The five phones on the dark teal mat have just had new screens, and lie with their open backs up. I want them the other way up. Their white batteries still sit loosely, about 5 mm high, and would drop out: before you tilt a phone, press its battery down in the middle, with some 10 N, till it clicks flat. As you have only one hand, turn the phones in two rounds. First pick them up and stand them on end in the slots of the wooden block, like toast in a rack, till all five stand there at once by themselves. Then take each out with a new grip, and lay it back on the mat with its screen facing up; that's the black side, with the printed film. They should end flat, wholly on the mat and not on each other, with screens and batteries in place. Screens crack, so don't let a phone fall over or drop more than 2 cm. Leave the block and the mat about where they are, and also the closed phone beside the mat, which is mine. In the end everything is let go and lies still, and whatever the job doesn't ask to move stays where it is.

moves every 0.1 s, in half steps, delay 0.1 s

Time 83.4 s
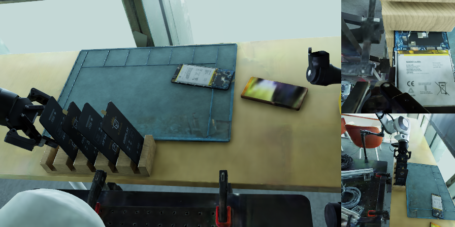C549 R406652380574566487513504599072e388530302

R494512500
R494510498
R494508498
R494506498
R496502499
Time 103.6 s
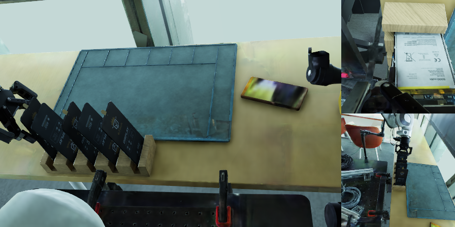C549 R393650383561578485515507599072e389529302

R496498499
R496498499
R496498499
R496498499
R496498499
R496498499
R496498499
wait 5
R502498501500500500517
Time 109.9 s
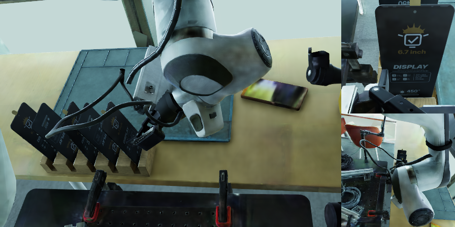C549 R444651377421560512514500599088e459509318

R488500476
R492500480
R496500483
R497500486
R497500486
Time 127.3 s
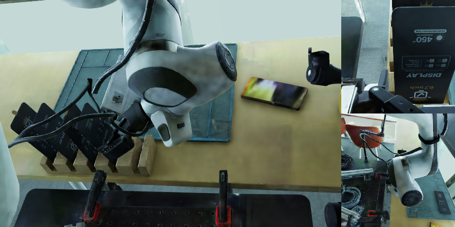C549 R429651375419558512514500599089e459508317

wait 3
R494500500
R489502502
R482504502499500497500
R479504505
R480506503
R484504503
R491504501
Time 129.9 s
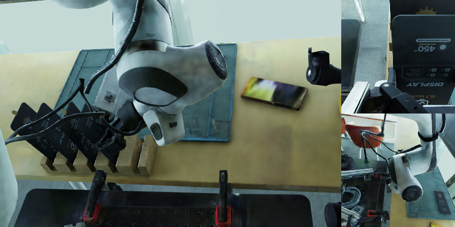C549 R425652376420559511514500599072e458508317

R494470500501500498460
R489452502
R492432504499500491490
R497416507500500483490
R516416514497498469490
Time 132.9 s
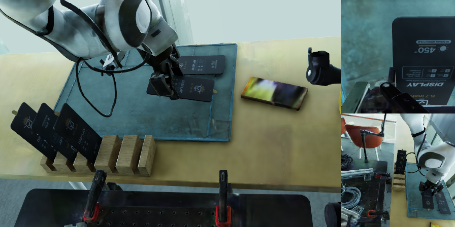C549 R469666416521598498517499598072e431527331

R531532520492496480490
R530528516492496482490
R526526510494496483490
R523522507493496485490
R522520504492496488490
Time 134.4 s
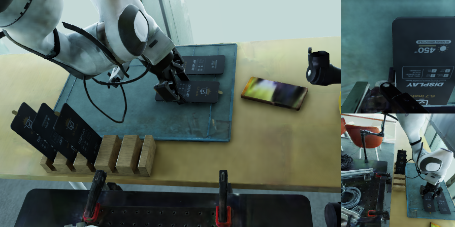C549 R472675420532595497516498599072e425538335

R511504500494498498490
R506502500
hold
hold
hold
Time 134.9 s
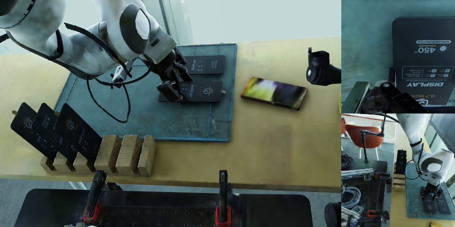C549 R474675420534594495515500599072e425540336

hold
R494500498
R494500498
R494500498
R494500498
R496500499
hold
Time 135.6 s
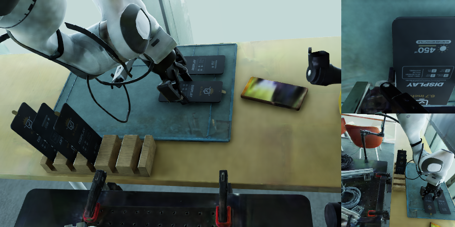C549 R474675420534594495515500599072e426540336

hold
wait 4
R498496499500500500517
R498496499500500500517
R498492499500500500517
R499488497500500500509
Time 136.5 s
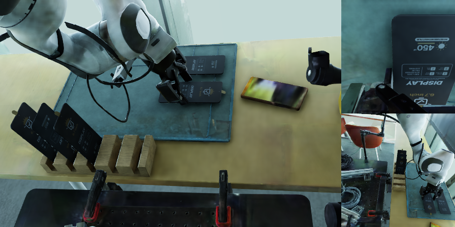C549 R474675420534594495515500599089e426539336

R498476493497500507500
R496466488494502515500
R488454476491502529500
R478446468491504541500
R460444453493506553500
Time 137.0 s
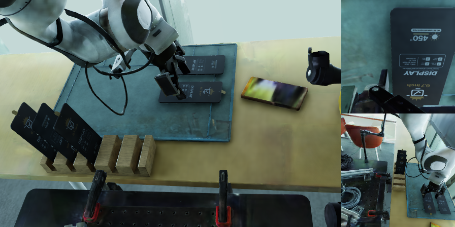C549 R473670420528596493515503599089e430535335

R446446439494508557500
R432452425495508558500
R420460417496508556500
R428472424498508544500
R427480421500508540500
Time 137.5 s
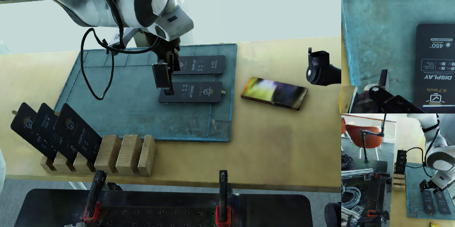C549 R465659413495599490516511598089e443522330

R424484418502508539500
R426486417502508539500
R425486414502508539500
R427484415504510540500
R427486415505510538500
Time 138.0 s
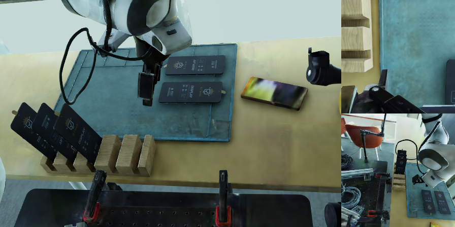C549 R452655403472596492515512598089e448513323

R425488414507510539500
R423490416509508540500
R428492420508508537500
R427494421509508538500
R425496425511508540500
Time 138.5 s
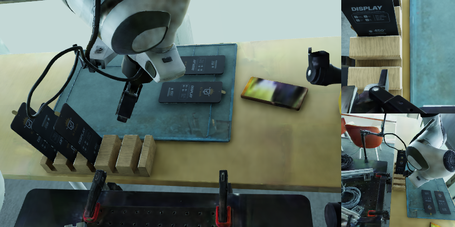C549 R438651391449586498513510599089e452507316

R436498436511510534500
R443502442512508532500
R446504450510508529500
R450506458510508529500
R464510465507508522500
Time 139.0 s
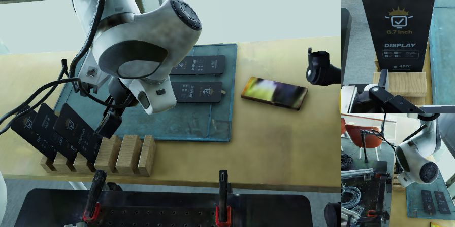C549 R426649382431572505512504599089e454505313

R472512472504508517500
R476516478501508513500
R475518482500508511500
R477520483500508511500
R480522484499508508500
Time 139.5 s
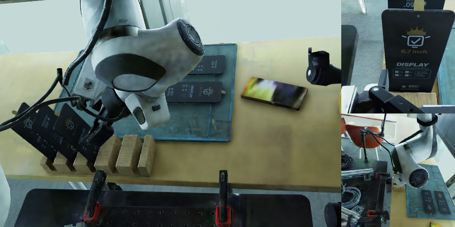C549 R420648379424565509511499599089e456505313

R487524484497508507500
R488528487496508505500
R487530489496510505500
R489530489494510504500
R493530489495510502500
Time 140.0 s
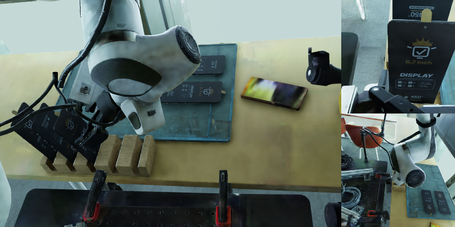C549 R416647379422562510511497599089e456505313

R500530489493508502500
R502528490493508502500
R503528491493508502500
R503528491494508500500
R503526491494508500500
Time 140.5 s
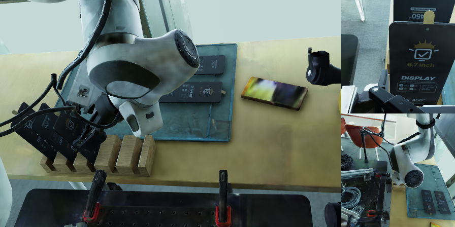C549 R415648378421561510511498599089e456505314

R505520493496506499500
R507512498
R506506500
R506500502
hold
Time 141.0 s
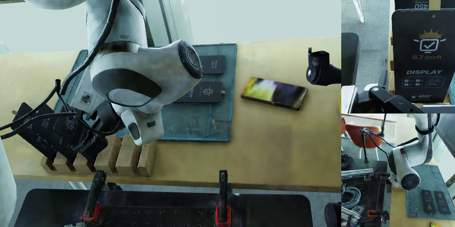C549 R416651377421561512515500599089e456507316

hold
R497496501
R497496501
R497496501
R499494502
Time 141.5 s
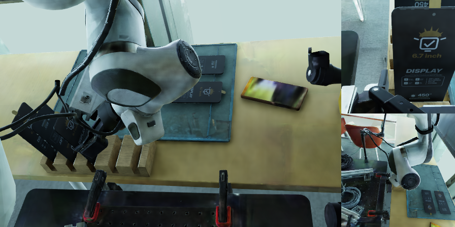C549 R416652377422561511514500599089e456507316

R502494501
R502496501
hold
hold
hold
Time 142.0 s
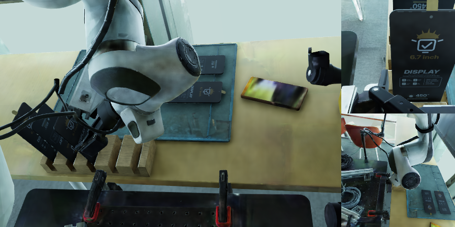C549 R416651378422562512514499599089e455506315

hold
R493502497
R488502498
R482504497
R479506499
R481506499
R487506500
R493506502
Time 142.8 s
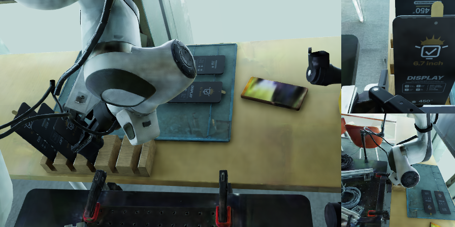C549 R414651377422561512515500599089e454506316

R496504500
R496504500
R496504500
R497504501
hold
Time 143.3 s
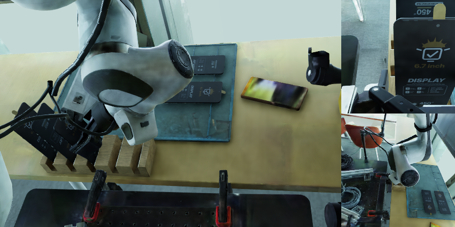C549 R413651377422562512514500599089e454506316

hold
R502502501
hold
hold
hold
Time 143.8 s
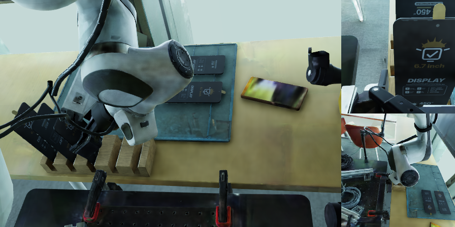C549 R413652377422562512515500599089e454506316

hold
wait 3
R501500503499500502460
R501500503499500502460
R501500503499500502460
R499498502499500502460
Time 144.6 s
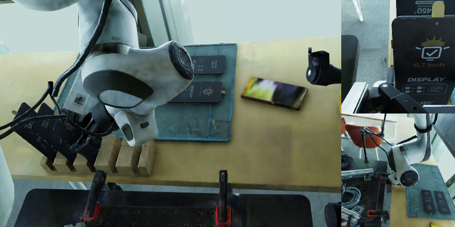C549 R413652377422561512515500599073e454507316

R497494501499500502460
R495488502499500502460
R490470503500500500460
R486452503
R484434509499500491490
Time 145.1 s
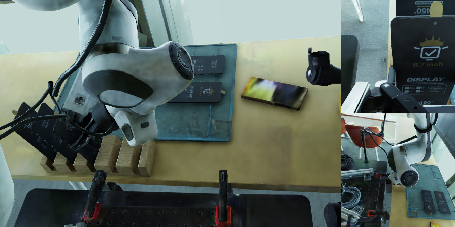C549 R413652377422561512515500599072e454506315

R483418511496500483490
R490422520493500467490
R502432524489498455490
R512452541488500446490
R519468558489502443490
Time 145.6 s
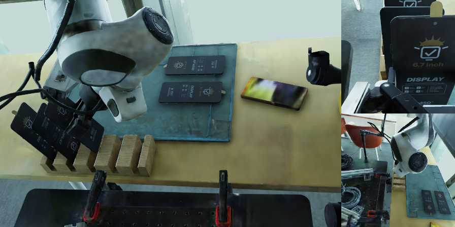C549 R412644382431572510514499599072e450501309

R524484577491504443490
R528498590492504448490
R527506583495504457490
R529520588493504461490
R532530593493504461490
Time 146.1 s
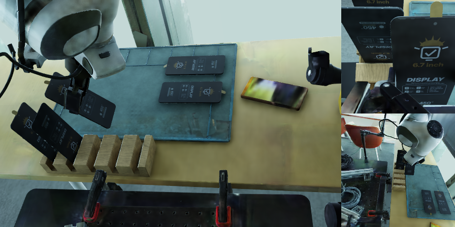C549 R416641394456590506513500599072e444501308

R532534597494504459490
R527538604495504457490
R524540607496504458490
R522542606496504458490
R523544605495504457490
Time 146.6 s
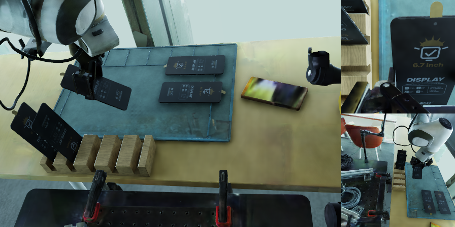C549 R421648409478598503513500599072e438509318

R524546603493504457490
R524546601493504457490
R523550598493504455490
R523554598495502451490
R521546587495502456490
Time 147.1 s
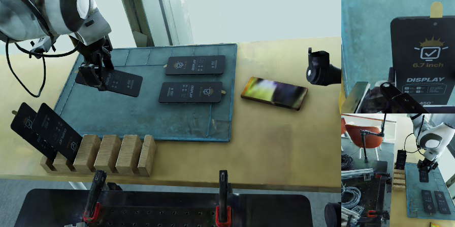C549 R424658424501600499514501599072e428524328

R517546579495502456490
R516542570497502456490
R517536564498502459490
R512522554500502466490
R510516547500500470490
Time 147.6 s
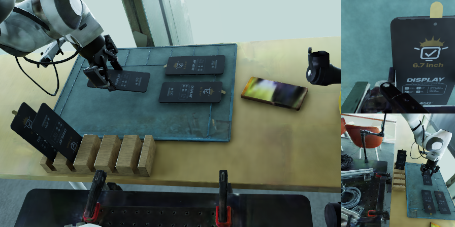C549 R426669433522597494515502599072e420542335

R511508538501500475490
R511504534502500477490
R510500529503502480490
R509496527503502480490
R506494524503502482490
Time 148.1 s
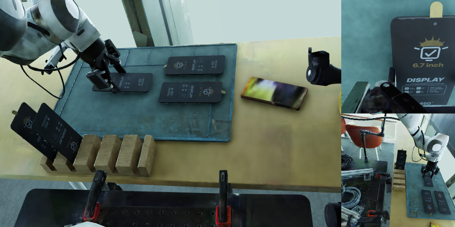C549 R427674436530595493515502599072e418553337

R507498522504500484490
R508498520505500487490
R508498520504500489490
R506498517503498491490
R506496517503498491490
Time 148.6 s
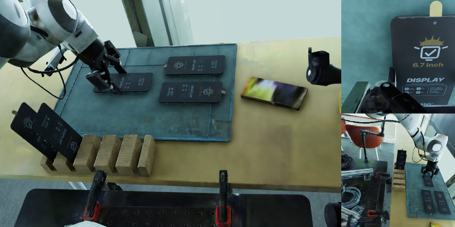C549 R427675437534594492516502599072e417556338

R506496517505498491490
R506496517505498491490
R506496517505498491490
R506496517505498491490
R507496515505500493490
R506496513505500493490
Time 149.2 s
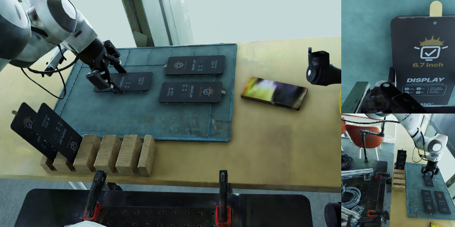C549 R427675438535594493515502599072e417557338

R506496513505500493490
R506496513505500493490
R507496511504500495490
R505496508
R502496505
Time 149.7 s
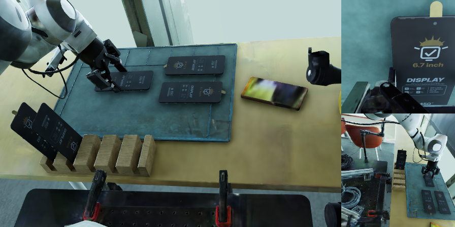C549 R427675439537593494515501599072e416558338

R501496503
R502496501
hold
hold
R498496499
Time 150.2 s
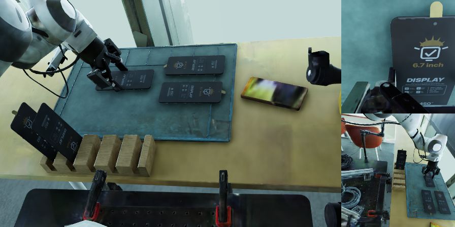C549 R428675440537593495515500599072e416558338

R497496497
R497496497
R497496497
R497496497
R499496497
R499496497
R499496497
R499496497498500499517
R499496497498500499517
R499492497499500502517
R499486497499502502509
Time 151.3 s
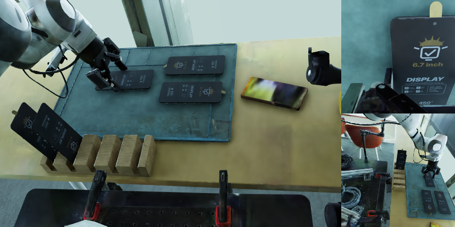C549 R428675440537593495515499599084e416558338

R500474494499502508500
R500466487497500514500
R497456473498500529500
R494452464497500542500
R486452441497500554500
